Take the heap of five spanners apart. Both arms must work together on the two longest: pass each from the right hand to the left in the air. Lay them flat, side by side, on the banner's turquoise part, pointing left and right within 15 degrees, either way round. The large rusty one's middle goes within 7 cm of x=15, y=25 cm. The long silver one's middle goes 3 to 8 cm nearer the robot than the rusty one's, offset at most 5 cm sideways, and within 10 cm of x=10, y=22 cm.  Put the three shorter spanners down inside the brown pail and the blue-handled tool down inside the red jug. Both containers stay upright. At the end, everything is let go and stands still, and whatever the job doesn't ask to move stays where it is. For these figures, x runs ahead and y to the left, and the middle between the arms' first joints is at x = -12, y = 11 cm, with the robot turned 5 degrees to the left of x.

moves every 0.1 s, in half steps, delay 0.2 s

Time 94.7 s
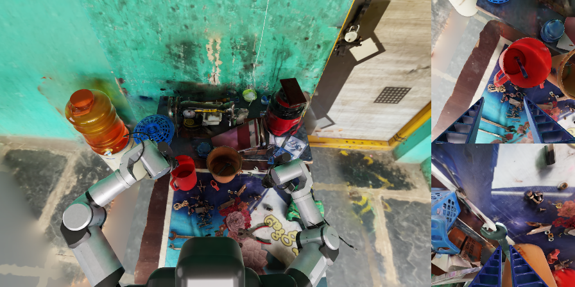C560 R561794370491596525437513424013e591738290 L449755364496595530591490541059e405693300

R480468500504490496490
R490484503e504486504
R496496500e506490501
R496494504
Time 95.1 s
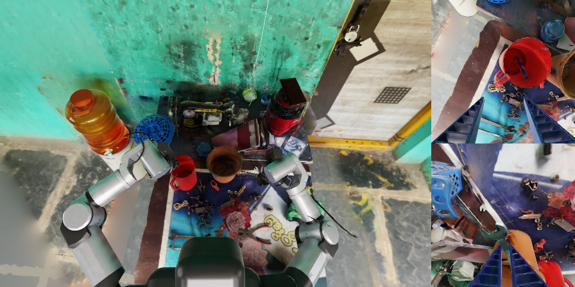C560 R553782369492596527449519416013e590733294 L449755364496595530591490541059e405693300

R494494503
R496494502
R496494502
R498496502
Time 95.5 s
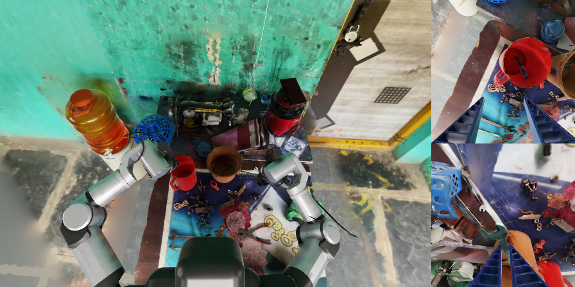C560 R553782369493596526450519416013e590732294 L449755364496595530591490541059e405693300

hold
hold
hold
Re500500500
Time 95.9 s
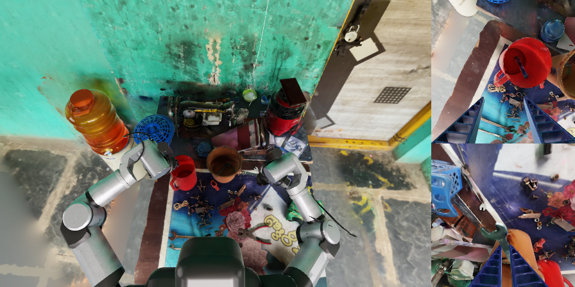C560 R552782369492596527450519416013e590732294 L449755364496595530591490541059e405693300

R496498504502494500490e496500502
R491498509502488498490e493500507
R487498513504484496490e487498509
R484498516505480493490e485498512
R480498518505476493490e481498514
R476498521507470491490e478498516
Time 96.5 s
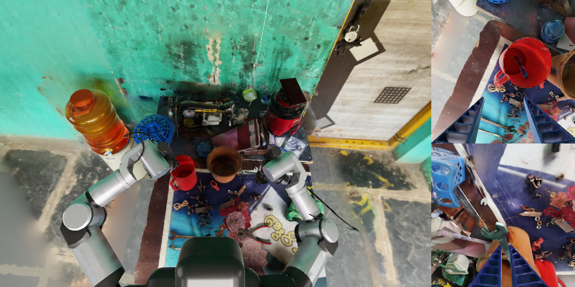C560 R550781372491595529459523412013e588732295 L449755364496595530591490541059e405693300

R474496525507466489490e476496517
R471496525509464489490e472496519
R469494527511462489490e472496519
R467494526509458487490e468494520
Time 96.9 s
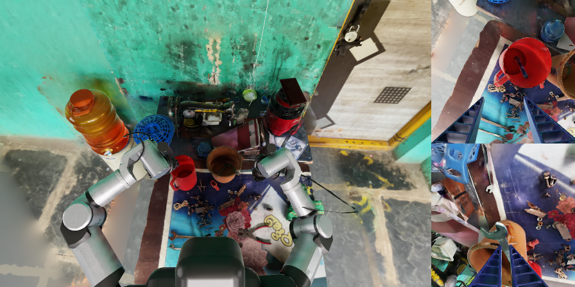C560 R546780375491595531479529406013e585731298 L449755364496595530591490541059e405693300

R465492528510456485490e464490522
R461490528512454483490e464490522
R461492526512454481490e462488520
R459490527512452481490e460486520
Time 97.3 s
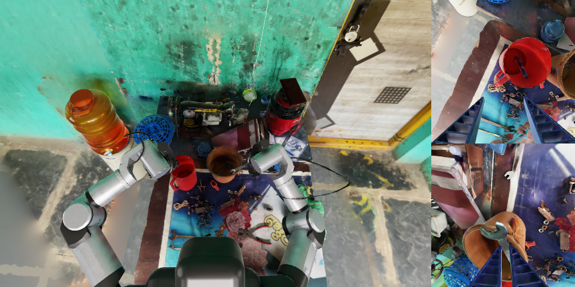C560 R537777382489592536517538409013e578730303 L449755364496595530591490541059e405693300

R461490526512452481490e460486518
R458488525512452479490e460486518
R458488523512452479490e458484517
R458486523512452479490e459484514
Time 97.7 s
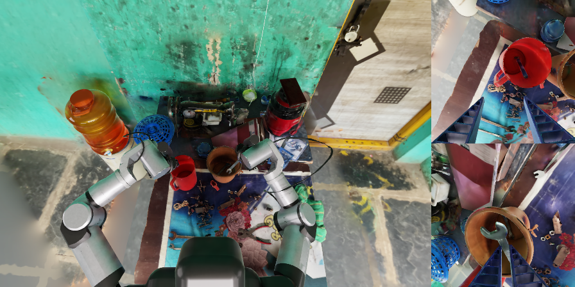C560 R529775388488590541554541426013e570727307 L449755364496595530591490541059e405693300

R462488520512454477490e461484512
R462488518512456477490e461484512
R465488516512458479490e465484510
R467488516510460479490e467484508
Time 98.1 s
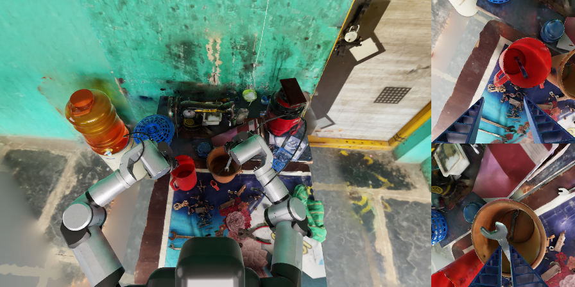C560 R520771392487588545582535455013e561724310 L449755364496595530591490541059e405693300

R469490513510462479490e465484508
R471490511510466481490e468486505
R477492511508470481490e472488503
R479492508506474483490e472486503
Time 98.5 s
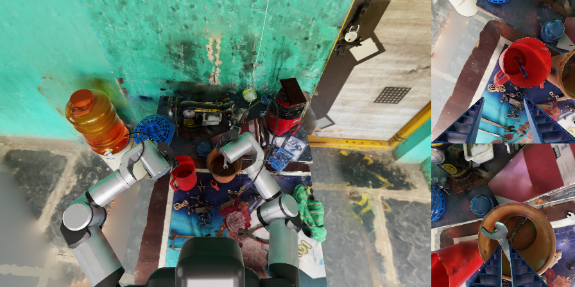C560 R513768395486587548596524485013e555721311 L449755364496595530591490541059e405693300

R481492506504478485490e478490502
R487494505505482487490e482492502
R490496503503488492490e490496501
R498500502501494494490e494498501
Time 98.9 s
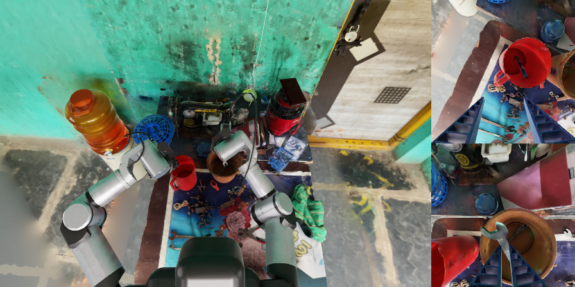C560 R508766397486586549599513505013e550718312 L449755364496595530591490541059e405693300

Re498500500
hold
hold
hold
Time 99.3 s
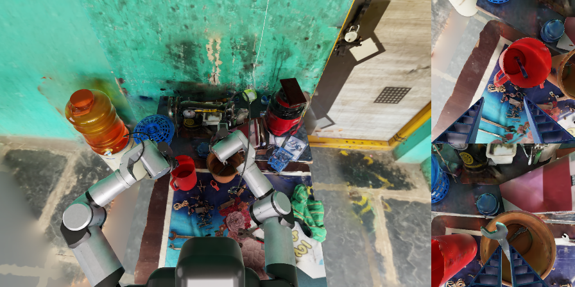C560 R507766397487586550599510509013e548718312 L449755364496595530591490541059e405693300

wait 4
R500514500
R500528500
R502554498
R500566498
R500572496
R502570496
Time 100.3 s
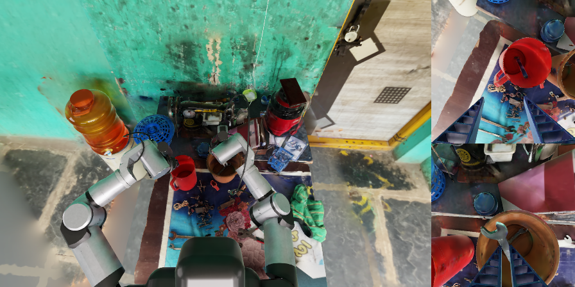C560 R507773398487585550599510509013e549721311 L449755364496595530591490541059e405693300

R504570496
R504572496
R502572496
R504572496498498500490
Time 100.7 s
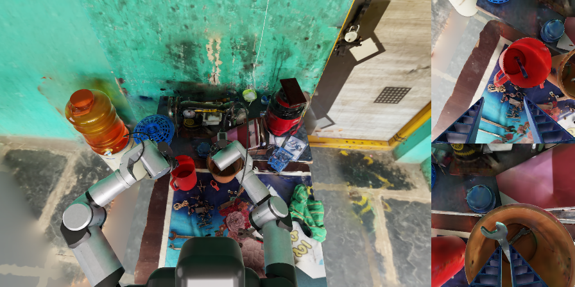C560 R507786398487585550599510509013e548727310 L449755364496595530591490541059e405693300

R504568498
R506566497
R504550496
R506534495
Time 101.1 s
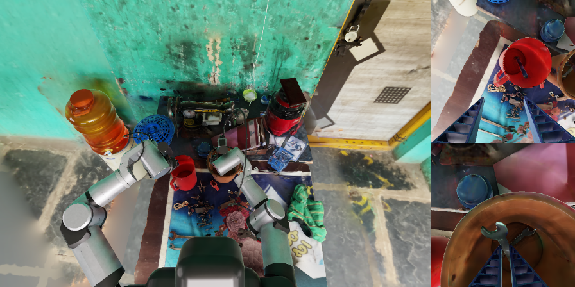C560 R507799398486585550599510511013e546732308 L449755364496595530591490541059e405693300

R504516498500502500514
R502510498500502500510
R500504498500500500507
R502504496
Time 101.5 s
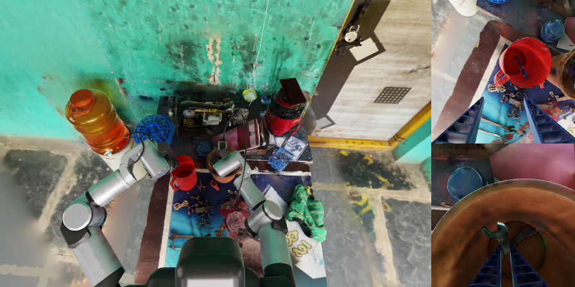C560 R507805398486585550599510510019e545734307 L449755364496595530591490541059e405693300

R502504496
R504506498
R502482498
R500456498
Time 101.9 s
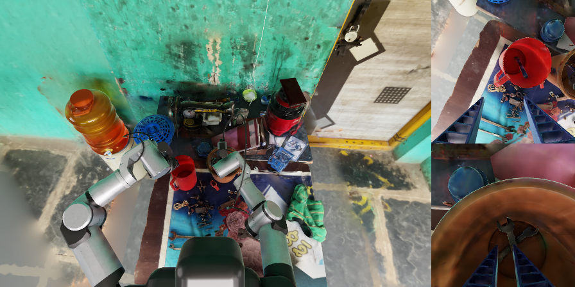C560 R507805397486585550599510510023e545734307 L449755364496595530591490541059e405693300

R504430498500506504500
R508416495499512510500
R515428490498520516500e549482505
R523442486498528518500e552490500
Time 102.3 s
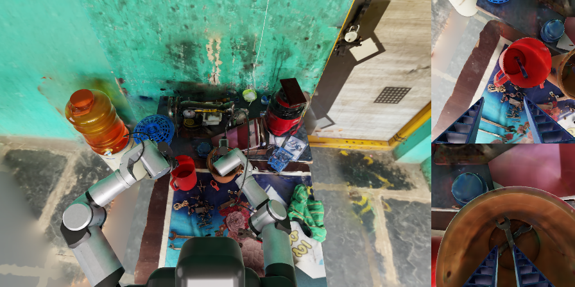C560 R509796396487586550599511506023e549733308 L449755364496595530591490541059e405693300

R529466485498528516500
R523482486496524519500
R517492490497516512500
R513492493497514510500
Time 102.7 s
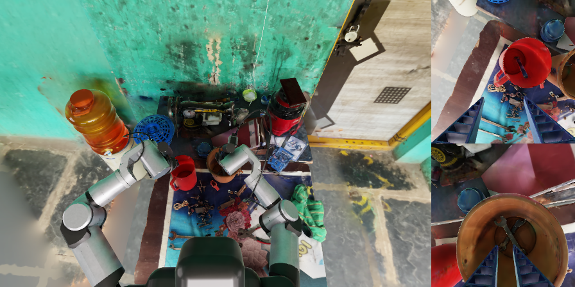C560 R514786394486585551596524486023e559731308 L449755364496595530591490541059e405693300

R513494491497514510500
R515494492499514508500
R511496493499512508500
R508494497499508506500
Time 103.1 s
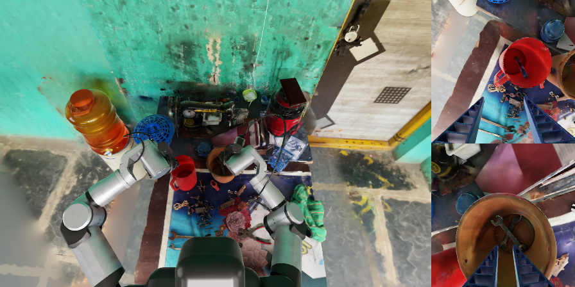C560 R517785392486585550592531475023e563733307 L449755364496595530591490541059e405693300

R510496497499508506500
R509494493499510508500
R511496493499510506500
R504496498498506502500
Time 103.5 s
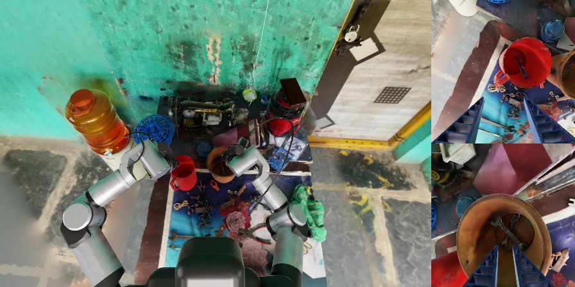C560 R519784391485585551588535468023e565734306 L449755364496595530591490541059e405693300

hold
hold
hold
hold
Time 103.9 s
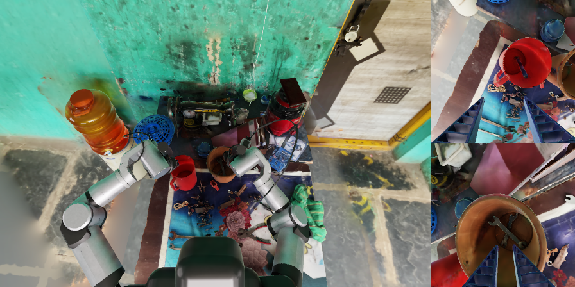C560 R520784391486585551586536464023e566734305 L449755364496595530591490541059e405693300

R506498497500504504518
R512500495499510508518
R525504491498520514510
R531502487496528519500
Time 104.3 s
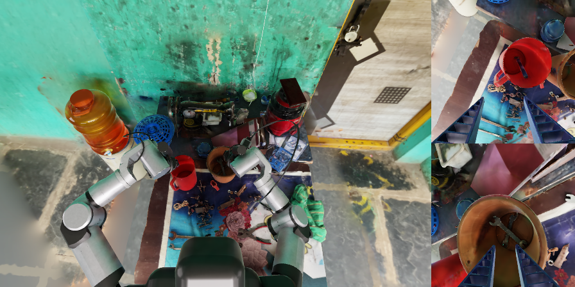C560 R520783391485585551586537463030e566735305 L449755364496595530591490541059e405693300

R537502486494530519500
R535502486494530519500
R535504486496530519500
R535506484496530521500
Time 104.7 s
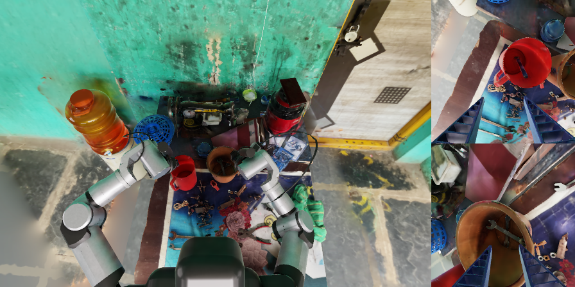C560 R527783388485585551570546445040e572738301 L449755364496595530591490541059e405693300

R537508486496532521500
R537510486494532519500
R535510486494530519500
R537510488496530519500
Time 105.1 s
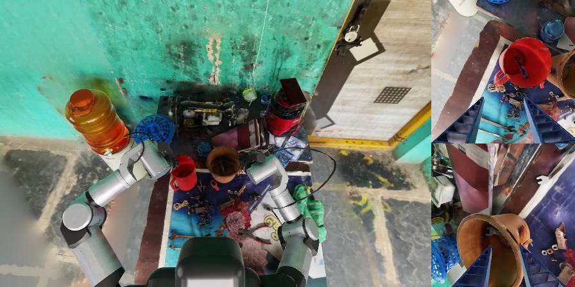C560 R534784385484584552547553429040e577743296 L449755364496595530591490541059e405693300

R537512488496532519500
R535510488496532521500
R535510488496530521500
R537514488496530521500
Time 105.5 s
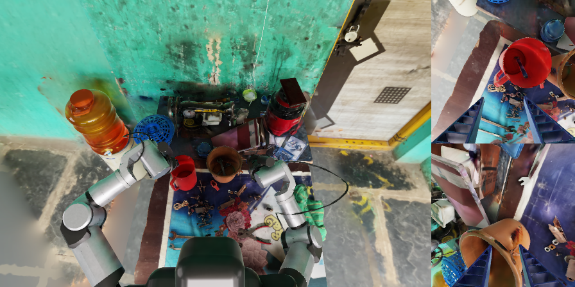C560 R541787383485584552521555419040e580747291 L449755364496595530591490541059e405693300

R537516488496532521500
R537516488496532521500
R535516488498530520500
R535516488498530520500
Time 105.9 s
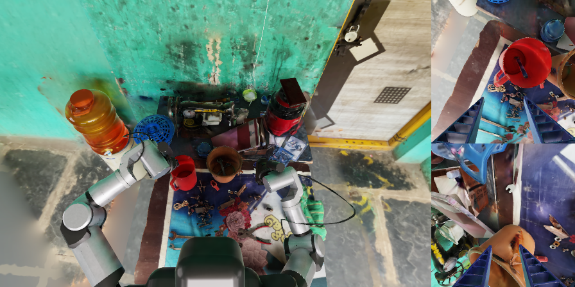C560 R549789381484583553493553415040e583752285 L449755364496595530591490541059e405693300

R535518488496530521500
R535518490496532521500
R535520490496532521500
R533522490496530521500
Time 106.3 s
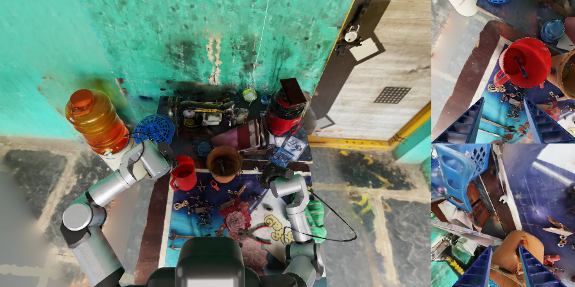C560 R556793378484582555466548419040e584756279 L449755364496595530591490541059e405693300

R533522492496530521500
R535524492496532521500
R535526490496532521500
R535526490496532521500
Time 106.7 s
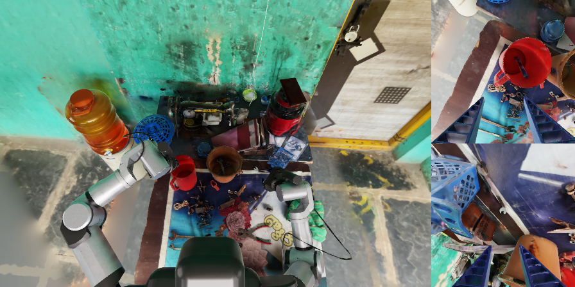C560 R563797377484581556442539428040e583760274 L449755364496595530591490541059e405693300

R533528492496532521500
R532530495496532521500
R532532495496530521500
R532532495496530519500
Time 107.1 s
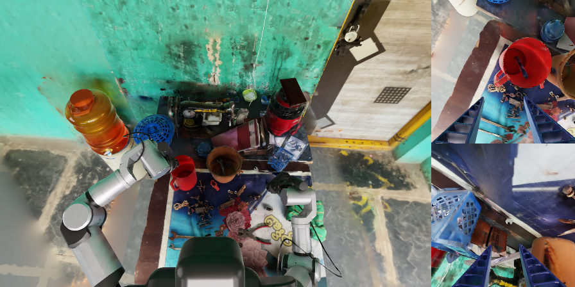C560 R569802376486580558422526444040e581764270 L449755364496595530591490541059e405693300

R528534497496532519500
R522536502496532521500
R519538504496530521500
R517538508496528519500
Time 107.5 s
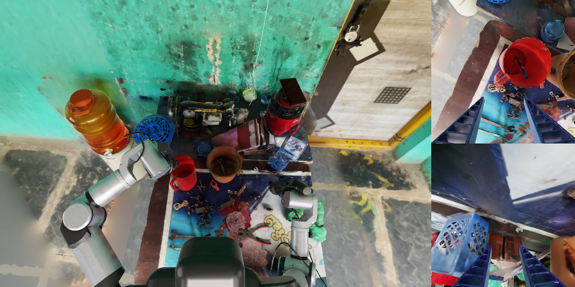C560 R575808376487580559408512463040e577767268 L449755364496595530591490541059e405693300

R506536521497520512500
R499530532501510506500
R496518523
R498514518
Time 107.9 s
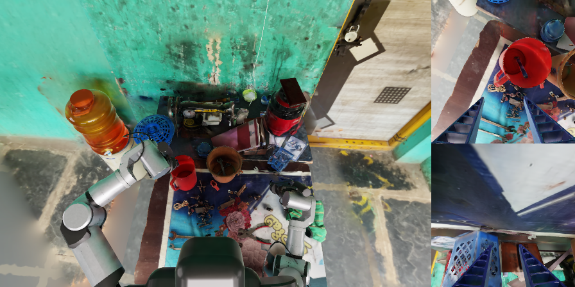C560 R577815379489580559402501479040e573768269 L449755364496595530591490541059e405693300

R496514521
R494514521
R494512517
R495508513
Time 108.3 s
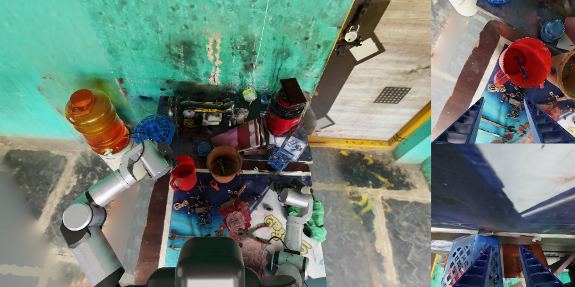C560 R577819383489579560402501481040e572766273 L449755364496595530591490541059e405693300

R497506508
R497506508
R495506511e509492509
R495506513e509490511
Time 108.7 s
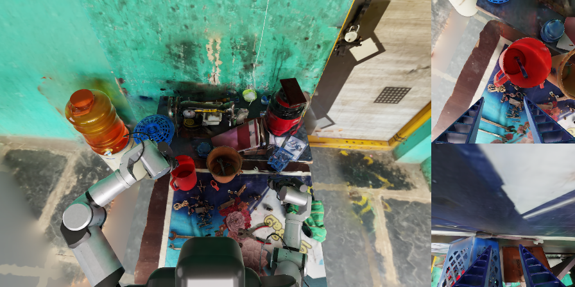C560 R577820385489580560402501481040e571765275 L449755364496595530591490541059e405693300

R497506508
R496502504
hold
hold
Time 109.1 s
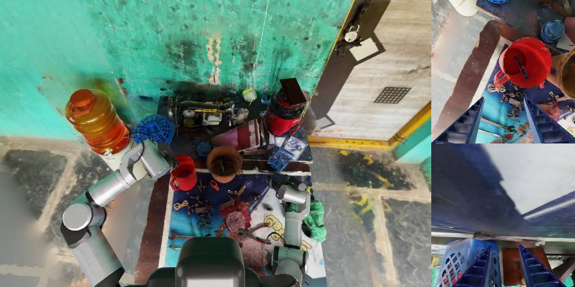C560 R576822387489580559402501481040e572764277 L449755364496595530591490541059e405693300

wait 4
R496502504500500502522
R493504511498498502522
R490506517498496500511
R484506522
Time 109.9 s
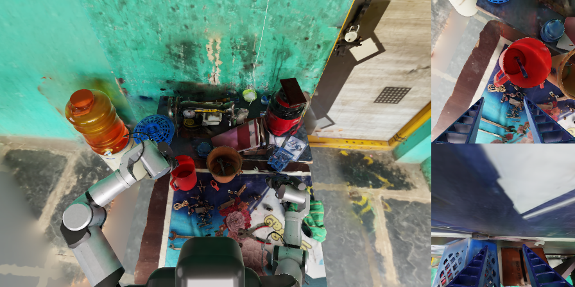C560 R575822387488579560402500480050e572764277 L449755364496595530591490541059e405693300

R484512518500496500500
R488514515
R495516509
R496512504
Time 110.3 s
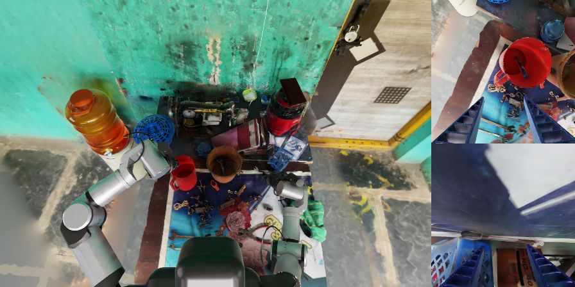C560 R573823392486580559403500477061e571761282 L449755364496595530591490541059e405693300

R502508484498496500488
R504502465500494502488
R507504457490494497482
R505504455479494494488
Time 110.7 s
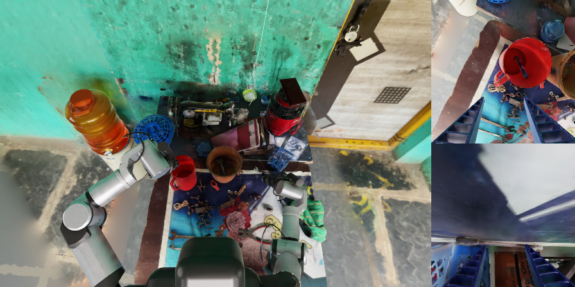C560 R572825391485580559403500475053e571760283 L449755364496595530591490541059e405693300

R496502462477492492484
R490502465477492492489
R484502465475494493486
R480502468475494491490
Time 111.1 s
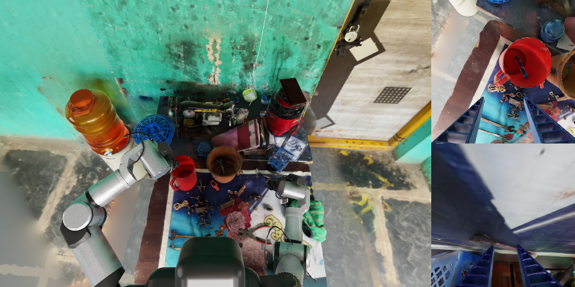C560 R572825383485587547404500471032e573761281 L449755364496595530591490541059e405693300

R475502471477492490488
R473504473477492492492
R484502486485496496483
R495502494496498498487
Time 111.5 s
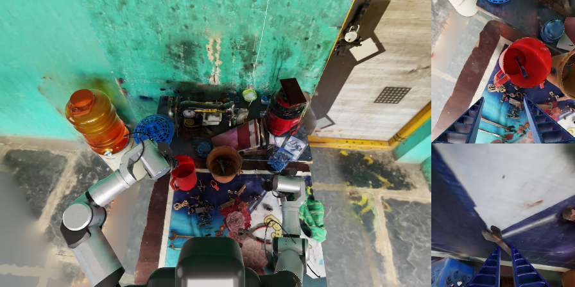C560 R568826376489595530406500466015e572758286 L449755364496595530591490541059e405693300

R502502496498500500491
R500502496498500500491
R500504498500500500491
R495488494
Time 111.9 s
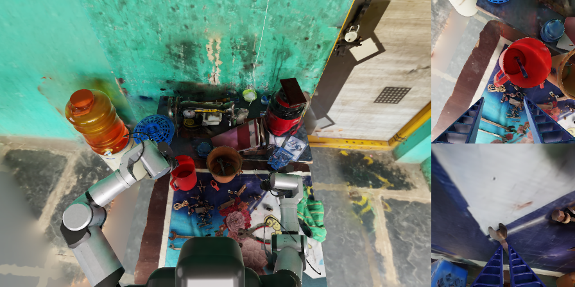C560 R567826375490596526406500465010e571756288 L449755364496595531591490541059e405693300

R489474491
R473442491498508502491
R463422488497514506491
R453406493497518512491
R453400493498526514491
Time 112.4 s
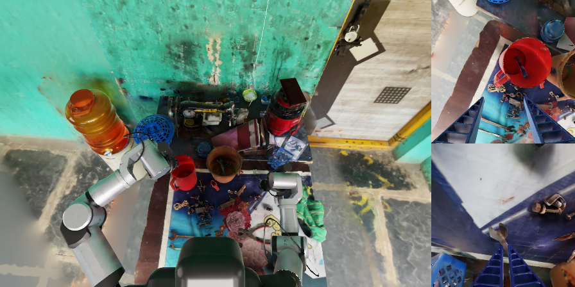C560 R563818372490596524405498469010e571757287 L449755364496595531591490541059e405693300

R449396495498528516491
R449398495496526517491
R462418498497520512491e506476521
R472440499501514508491e517480512
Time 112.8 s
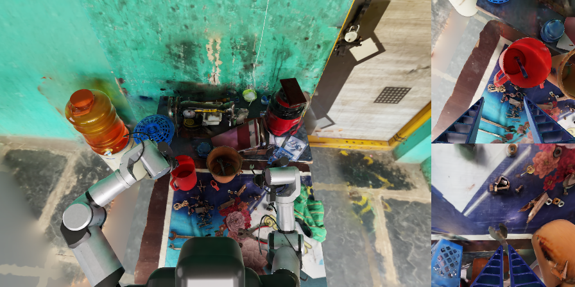C560 R553799369484596522402486488010e568756289 L449755364496595531591490541059e405693300

R492472497
R494488503
hold
hold
